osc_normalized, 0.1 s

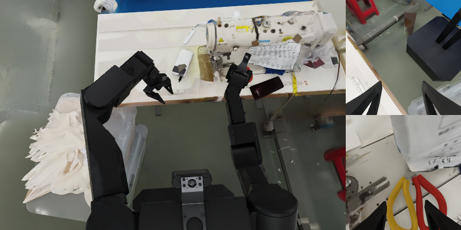R 638 -298 49, 68 -34 -65, -47 -88 -3, 51. L 494 53 112, -45 -54 -71, -77 64 0, 55. Camera 8 39 1108, 37 -1 -93, -6 -100 -2

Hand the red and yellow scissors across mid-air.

[0.000, 0.000, 0.000, 0.000, 0.000, 0.000, 0.00, 0.000, 0.000, 0.000, 0.000, 0.000, 0.000, -0.12]
